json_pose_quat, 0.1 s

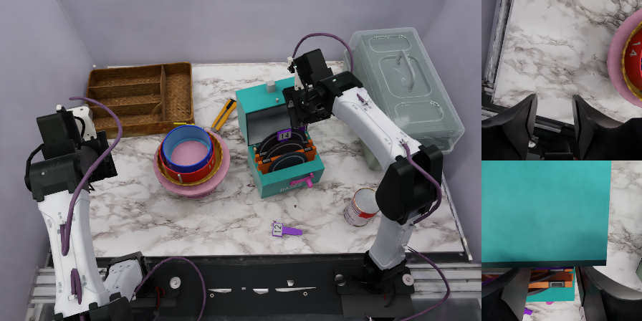R 402 -130 173, 48 14 -86, 29 -96 1, 48. L 218 369 253, 62 18 -77, 27 -96 0, 39. Camera -156 38 956, 48 0 -88, -1 -100 -1
{"right": {"position": [0.402, -0.130, 0.173], "rotation": [0.034, -0.955, -0.142, -0.258], "gripper": 0.048}, "left": {"position": [0.218, 0.369, 0.253], "rotation": [0.047, -0.931, -0.129, -0.338], "gripper": 0.039}}

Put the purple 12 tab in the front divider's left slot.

{"right": {"position": [0.391, -0.135, 0.209], "rotation": [0.034, -0.955, -0.140, -0.260]}}
